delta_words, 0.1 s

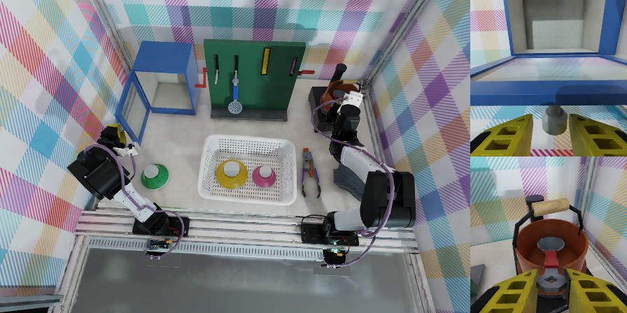R 400 734 596, 32 24 92, 94 0 -33, 24. L -428 781 518, 17 -1 99, -1 100 1, 32. Camera 944, 0 89 46, 100 0 0

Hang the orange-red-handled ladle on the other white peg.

R close 24 L right 9 down 2 near 6 cw 2 open 1
